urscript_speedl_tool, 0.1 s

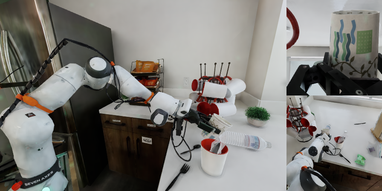R 344 322 509, 87 43 -25, 28 -1 96, 79. Camera 426, -1 27 96, 100 5 0

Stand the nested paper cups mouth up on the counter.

speedl(in_tool([0.003, -0.006, -0.001, 0.00, 0.00, 0.00]), a=5)
rq_move(24)
